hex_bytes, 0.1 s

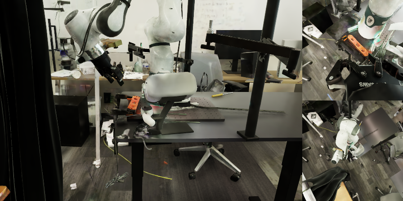R -152 269 1051, 41 82 41, 72 -1 -70, 65. Camera 435, 0 32 95, 100 0 0

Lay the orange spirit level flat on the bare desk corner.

7FC84084A896855704327
